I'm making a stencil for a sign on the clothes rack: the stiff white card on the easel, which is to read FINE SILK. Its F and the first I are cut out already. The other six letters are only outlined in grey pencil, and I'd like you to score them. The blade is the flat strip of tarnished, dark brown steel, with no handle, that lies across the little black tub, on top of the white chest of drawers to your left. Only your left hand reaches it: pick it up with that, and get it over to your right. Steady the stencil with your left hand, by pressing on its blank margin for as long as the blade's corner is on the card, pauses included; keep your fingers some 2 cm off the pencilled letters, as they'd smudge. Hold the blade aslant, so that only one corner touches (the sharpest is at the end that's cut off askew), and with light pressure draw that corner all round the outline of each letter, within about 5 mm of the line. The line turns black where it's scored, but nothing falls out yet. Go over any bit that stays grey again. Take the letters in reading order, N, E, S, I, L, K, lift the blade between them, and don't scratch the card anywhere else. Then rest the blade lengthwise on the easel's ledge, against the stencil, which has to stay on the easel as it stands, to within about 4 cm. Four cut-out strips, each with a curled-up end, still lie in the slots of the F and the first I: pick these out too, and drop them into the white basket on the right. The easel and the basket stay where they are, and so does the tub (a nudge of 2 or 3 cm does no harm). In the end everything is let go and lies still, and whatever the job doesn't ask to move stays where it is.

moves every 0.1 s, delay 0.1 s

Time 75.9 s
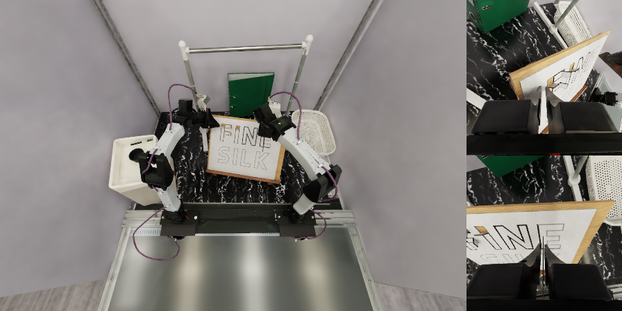C558 R537670396511569572598506479002 L475677415577543547564451441004

R494494510502503502498 L494507504500496504500
R495495510501503502498 L494507504500496504500
R496495509501503502498 L494507504500496504500
R496498504500500502498 L494507504500496504500
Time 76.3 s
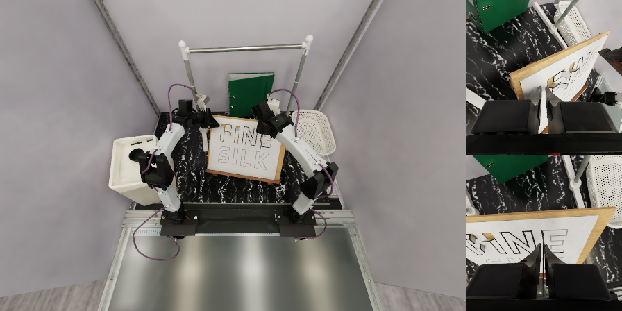C558 R536668399512567573597507477002 L475677415577543547564451441004

R495501499500497502498 L494507504500496504500
R498503497500496502498 L494507504500496504500
R499503497500495502498 L494507504500496504500
R500502497500495503498 L494507504500496504500
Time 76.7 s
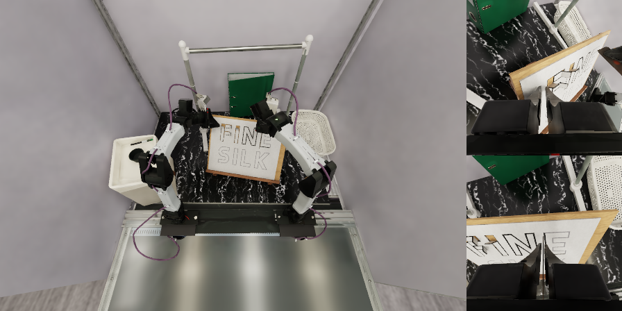C558 R535668400512567573597507478002 L475677415577543547564451441004

R499498498501495504498 L494507504500496504500
R497496497502495504498 L494507504500496504500
R496496497502495503498 L494507504500496504500
R495497496501495503498 L493507504500496504500
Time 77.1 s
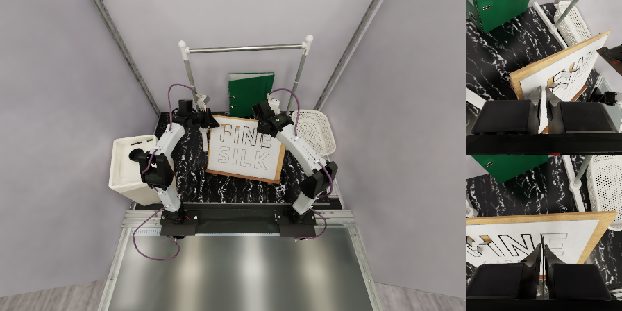C558 R537669400512567573597506479002 L475677415577543547564451441004

R495497497501496503498 L493507504500496504500
R495498497501496503498 L494507504500496504500
R495498497501496504498 L494507503500497504500
R496498501501498503498 L494507503500497504500
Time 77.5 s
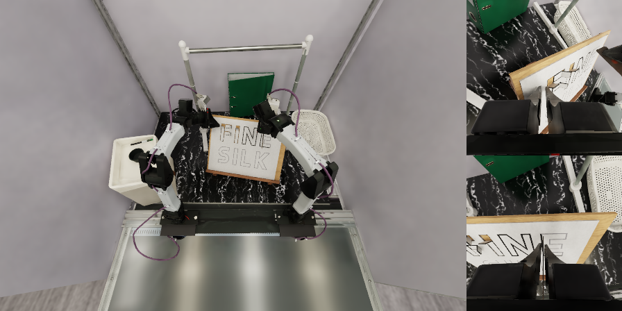C558 R537669400510567573598506480002 L475677415577543547564451441004

R497498506500500502498 L494506503500496504500
R497500511500502501498 L494507503500496504500
R497502511 L494507503500496504500
R498505512498503500498 L494507503500496504500
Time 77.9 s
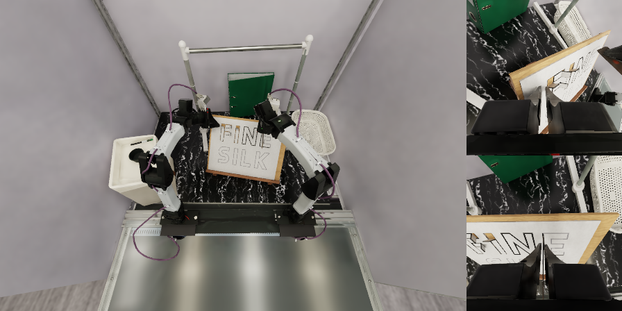C558 R536668401508567574598509482002 L475677415577543547564451441004

R499509510497503499498 L494507503500496504500
R499510510497503499498 L494507503500496504500
R501512507497503498498 L493507504500496504500
R502512506497503498498 L493507504500496504500
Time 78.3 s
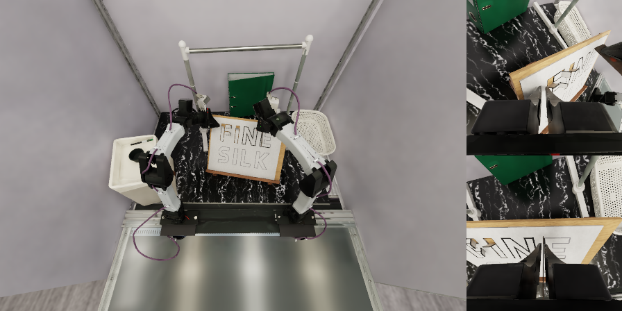C558 R536669403509567574598508481002 L475677415577543547564451441004

R504513503496503498498 L494507503500496504500
R507515500496503497498 L494507503500497504500
R509516497495504496498 L494507503500497504500
R511517496494504496498 L494507503500496504500
R515517495494505496498 L494507503500496504500
R518517494494505496498 L494507503500496504500
R522517494494506496498 L494507504500496504500
R523516495495507496498 L494507503500496504500
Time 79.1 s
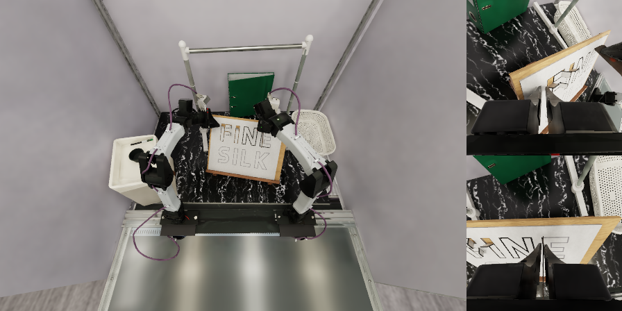C558 R537670402509568573598508480002 L475677415577543547564451441004

R523515495495507496498 L494507504500496504500
R523514496495507496498 L494507504500496504500
R524513496495507496498 L493507504500496504500
R520513497495506495498 L493507504500496504500
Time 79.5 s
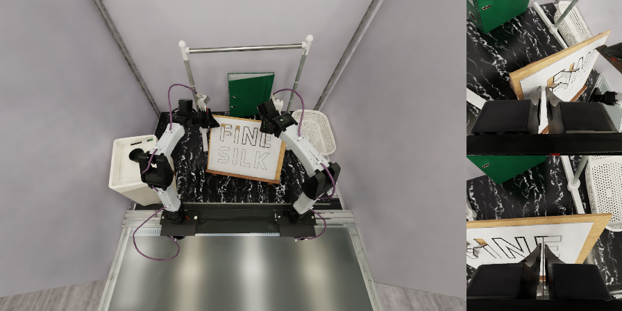C558 R541670401511568572597509477002 L475677415577543547564451441004

R521513496495507495498 L494507504500496504500
R522514496495507495498 L494507503500497504500
R524514495495507495498 L494507503500497504500
R527514494495508495498 L494507504500496504500
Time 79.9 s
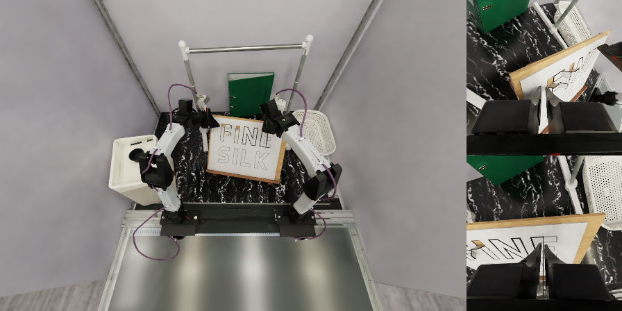C558 R543670401512568572597509476002 L475677415577543547564451441004

R526513494495508495498 L494507504500497504500
R525513494495508494498 L494507504500497504500
R524513494495507494498 L494507504500496504500
R517515494495505495498 L494507503500496504500
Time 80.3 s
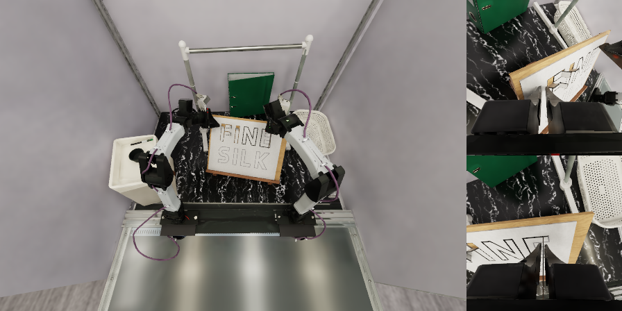C558 R547670400514569571596509472002 L475677415577543547564451441004

R510515493495503495498 L494507503500497504500
R503516493494502495498 L494507503500497504500
R499516494494500496498 L494507504500496504500
R500515495494501496498 L494507503500496504500
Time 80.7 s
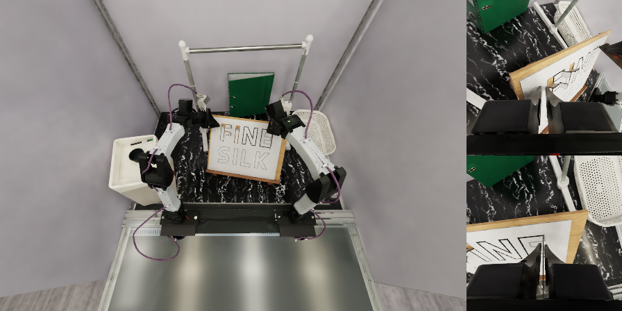C558 R549671399515569571595509471002 L475677415577543547564451441004

R500518492494500495498 L494507503500496504500
R500521489493500495498 L494507503500497504500
R499523487492499495498 L494507503500496504500
R500522487492499495498 L494507503500496504500
R500521488493500495498 L494506503500497504500
R499518493494500496498 L494507503500496504500
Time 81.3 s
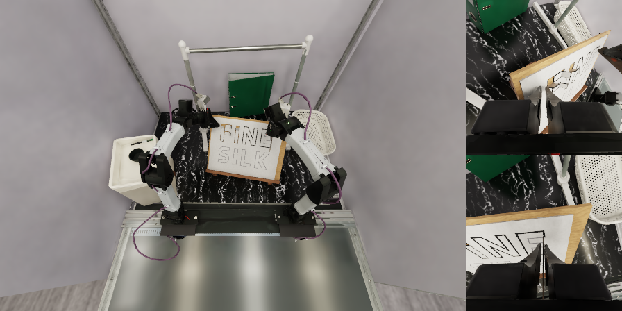C558 R548673397515571569596507473002 L475677415577543547564451441004

R497514499496500496498 L494506503500496504500
R496510504497501497498 L494507503500497504500
R494508507498501498498 L494506503500496504500
R492507510499500499498 L494506503500496504500
R492507510 L494506503500496504500
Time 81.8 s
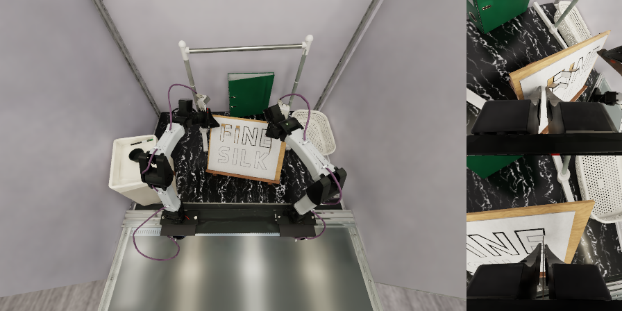C558 R548674396515571568596506473002 L475677415577543547564451441004

R489507510 L493506503500496504500
R485507511499499499498 L493506503500496504500
R481507512500498499498 L494506503500496504500
R480508511500498499498 L494507503500497504500
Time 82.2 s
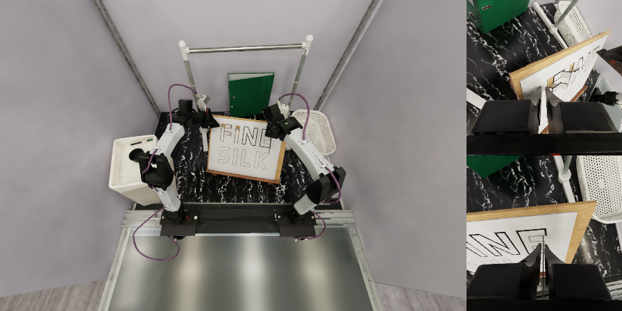C558 R547674396514571568596506474002 L475677415577543547564451441004

R480508511499498499498 L494506503500497504500
R480508511500498499498 L494506503500496504500
R480507512500498500498 L494506503500496504500
R480509511500498500498 L494506503500497504500
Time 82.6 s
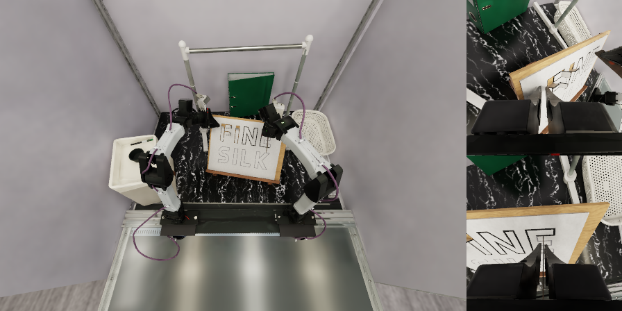C558 R543674397512571569597505477002 L475677415577543547564451441004

R480508511500498500498 L493506503500496504500
R481508511 L494506503500496504500
R487510507498499499498 L494506503500497504500
R493511503 L494506503500497504500
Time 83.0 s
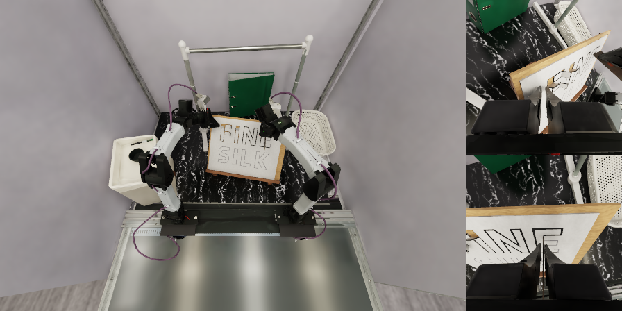C558 R539674398511571569598505480002 L475677415577543547564451441004

R498513500496501498498 L494506503500496504500
R500515497496501498498 L494506503500496504500
R502516494495501497498 L494506503500497504500
R501519491494500497498 L493506503500496504500
R500521489493500496498 L494506503500496504500
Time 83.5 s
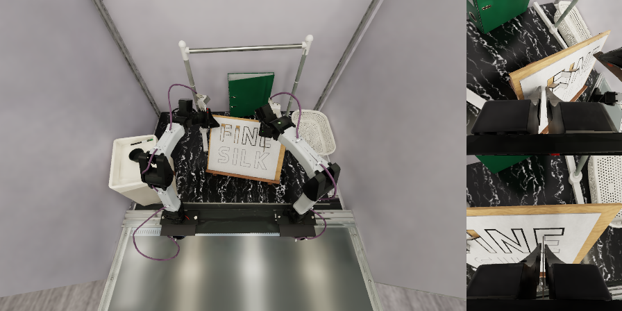C558 R539674397510571570598505480002 L475677415577543547564451441004

R499523487493499496498 L494506503500497504500
R498523487492499496498 L494506503500497504500
R499522488493499496498 L494506503500496504500
R503517493494501496498 L494506503500496504500
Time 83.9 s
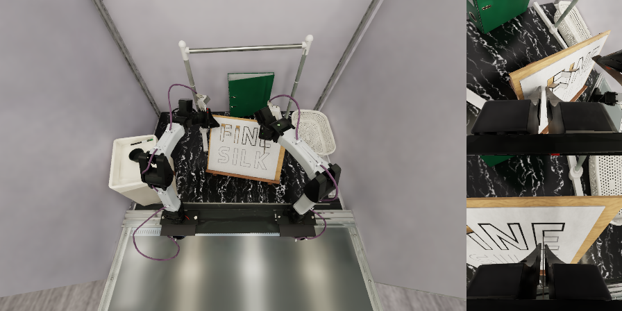C558 R539677395510572568598503482002 L475677415577543547564451441004

R507515495495503496498 L494506503500497504500
R511512498496504496498 L494506503500496504500
R514511500497505495498 L494506503500496504500
R514510499497505495498 L494506503500496504500
R517510498497505495498 L493506503500496504500
R520510497496506495498 L493506503500496504500
R524510497496507495498 L494506503500496504500
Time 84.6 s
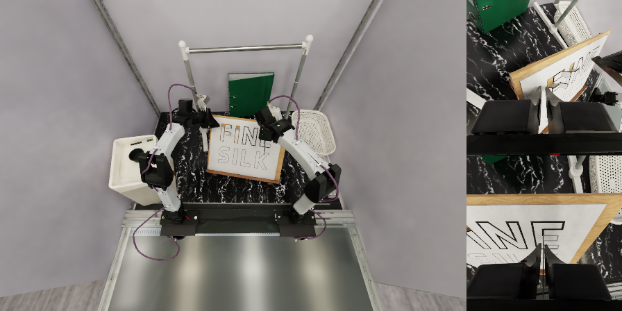C558 R539677394511573568598503481002 L475677415577543547564451441004

R524510496497507495498 L494506503500497504500
R525511495497507495498 L494506503500497504500
R525511495497508495498 L494506503500496504500
R524510496497507495498 L494506503500496504500
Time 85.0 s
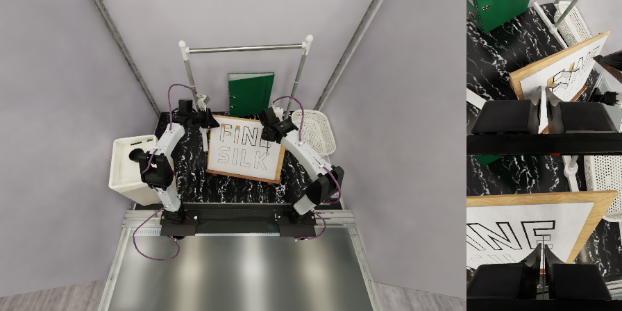C558 R544677393512573567598503478002 L475677415577543547564451441004

R522509497497507495498 L494506503500497504500
R515510497497505495498 L494506503500496504500
R508511496496503495498 L493506503500496504500
R502512495496501496498 L494506503500497504500
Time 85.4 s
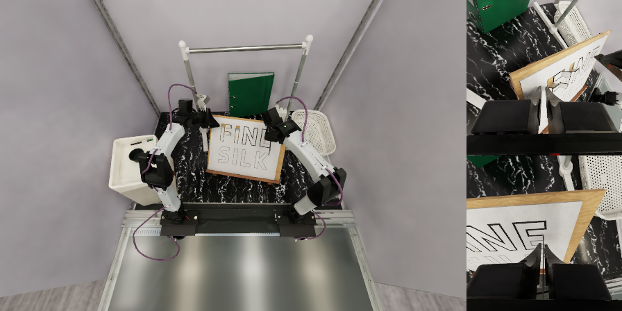C558 R547677393514573566597503476002 L475677415577543547564451441004

R499513495496500496498 L494506503500496504500
R500516492495500495498 L494506503500497504500
R500518490494500495498 L494506503500497504500
R500520488494499495498 L494506503500496504500
R501520487494499495498 L494506503500497504500
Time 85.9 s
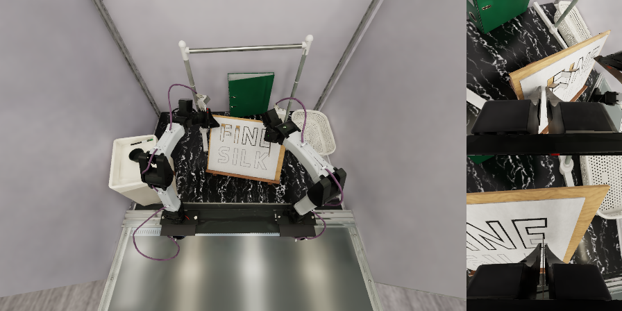C558 R546679392514574566597502477002 L475677415577543547564451441004

R501520488494500495498 L494506503500497504500
R498514495496500496498 L494506503500496504500
R496510501497501497498 L494506503500497504500
R495507505498501498498 L494506503500497504500
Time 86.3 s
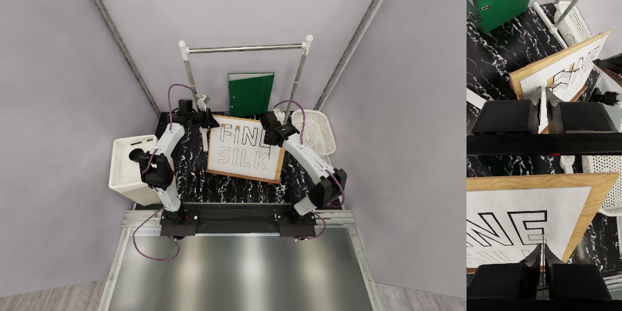C558 R546681389514575564598501478002 L475677415577543547564451441004

R493506508499501499498 L494506503500496504500
R491505511500501499498 L494506503500497504500
R491504512 L494506503500497504500
R487505512501500500498 L494506503500496504500
R484505512 L494507503500497504500
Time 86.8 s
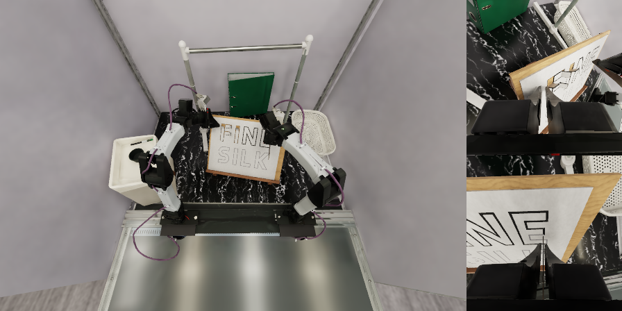C558 R545681389514576564598500479002 L475677415577543547564451441004

R481505513501499500498 L494507503500497504500
R479505513501498500498 L494506503500496504500
R479505513 L494506503500496504500
R480506512501498500498 L494506503500497504500
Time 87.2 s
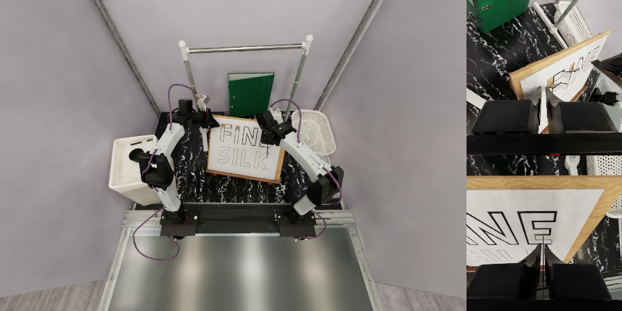C558 R542681390512576564598500481002 L475677415577543547564451441004

R479506512 L494507503500496504500
R480506512501498500498 L494507503500496504500
R485508509500499500498 L494507503500497504500
R492509505499500499498 L494507503500496504500
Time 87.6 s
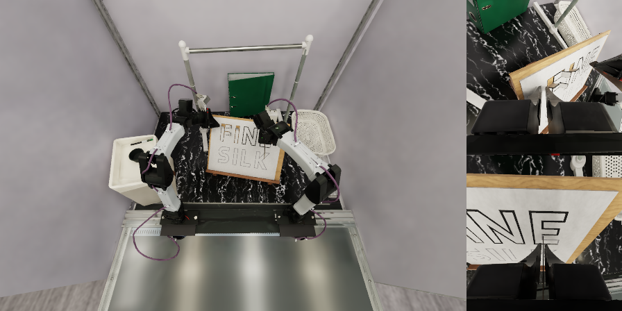C558 R538681391510576565599500484002 L475677415577543547564451441004

R497510501498501498498 L494506503500496504500
R499512498497501498498 L494507503500497504500
R501513495496501497498 L493507503500496504500
R501516493495501497498 L494506503500496504500
R500519490495500496498 L494507503500497504500
R499521488494500496498 L494507503500497504500
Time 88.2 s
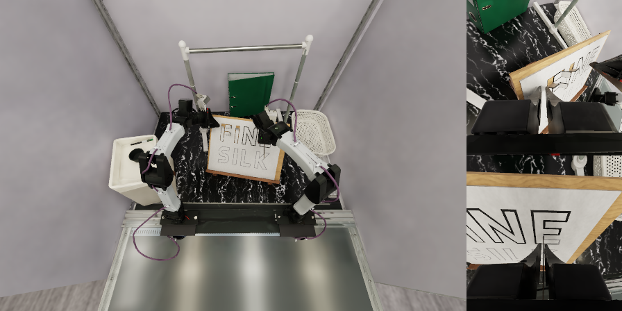C558 R538681390510576564599500485002 L475677415577543547564451441004

R499522487494499496498 L494507503500496504500
R499519489494500496498 L494507503500497504500
R504515493496502496498 L494507503500497504500
R508511498497503496498 L494507503500496504500
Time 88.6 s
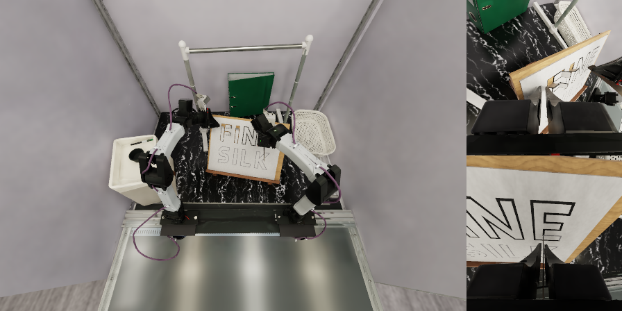C558 R537684388510577563599498487002 L475677415577543547564451441004

R512509500497504495498 L494507503500497504500
R515508501498505495498 L494507503500497504500
R513508500498505495498 L494507503500496504500
R517508499498506495498 L494507503500496504500
R521508498498507495498 L494507503500497504500
R524508498498507495498 L494507503500496504500
R526508497498508495498 L494507503500496504500
R525508497498507495498 L494507503500497504500
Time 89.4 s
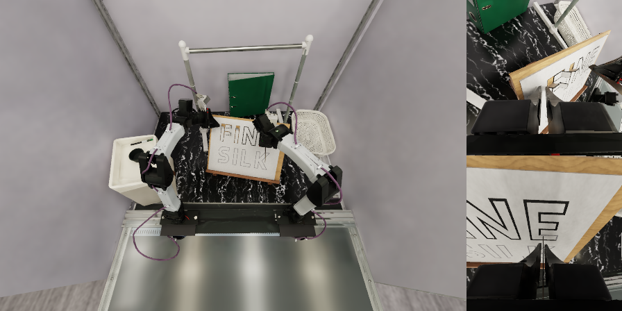C558 R540684387511577563599498485002 L475677415577543547564451441004

R525508497498507494498 L494507503500496504500
R524508497498507494498 L494507503500496504500
R524508497498507494498 L494507503500497504500
R524508496498507494498 L493507504500496504500
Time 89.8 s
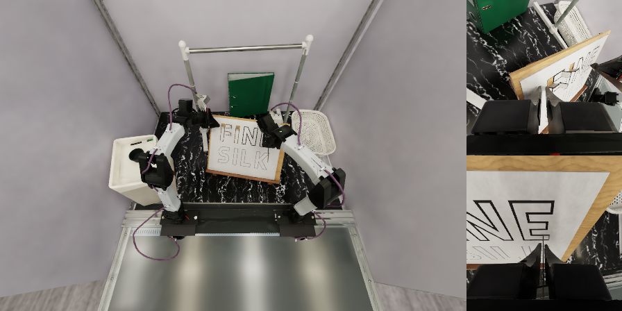C558 R544684387513577562598499481002 L475677415577543547564451441004

R522508497498507494498 L494507503500496504500
R514509497497504495498 L494507503500497504500
R506510496497502495498 L494507503500497504500
R501511495496500495498 L494507503500496504500
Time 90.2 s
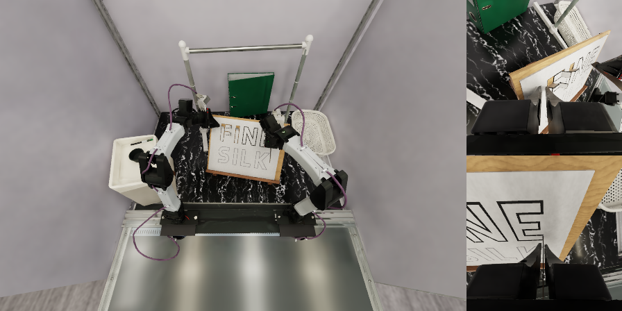C558 R547684386514577562598498479002 L475677415577543547564451441004

R499512494496500496498 L494507503500497504500
R500514492495500495498 L494507503500497504500
R500517490495499495498 L494507503500496504500
R500519487494499494498 L494507503500497504500
R501519487494499494498 L494507503500497504500
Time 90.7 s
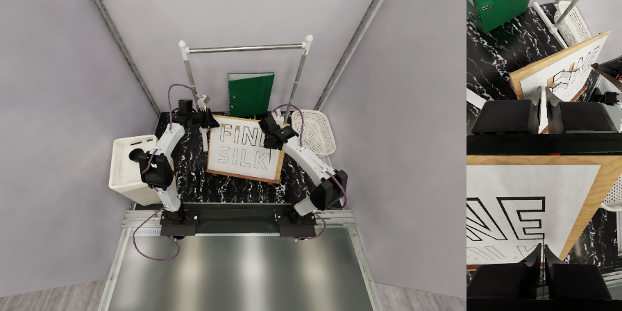C558 R546685385514578561598497480002 L475677415577543547564451441004

R502516490495499495498 L494507503500496504500
R503514491495500495498 L494507503500497504500
R503508493497500496498 L494507503500497504500
R501503495499500497498 L494506503500497504500
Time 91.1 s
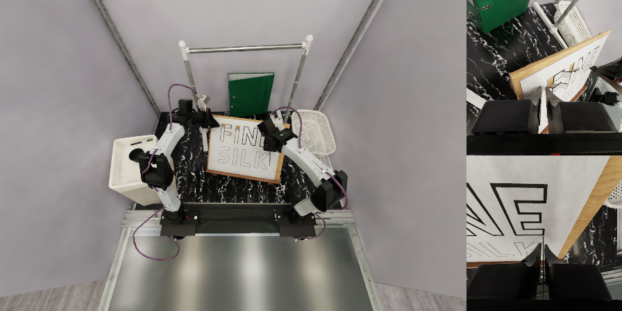C558 R546687383514579560598496482002 L475677415577543547564451441004

R501502496499500497498 L494506503500497504500
R501500493 L494507503500497504500
R501497490501499498498 L494507503500497504500
R501495488 L494507503500497504500
R503493491502500499498 L494506503500497504500
R503492497503501500498 L494507503500497504500
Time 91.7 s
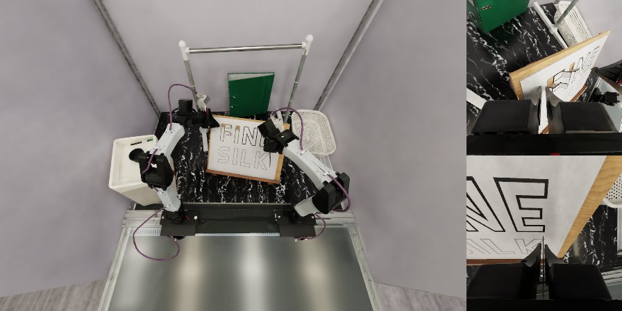C558 R545686381512578561599497484002 L475677415577543547564451441004

R504493501503501500498 L494506503500497504500
R504493503503501500498 L494507503500497504500
R504492505504502500498 L494507503500497504500
R504495504 L494507503500497504500
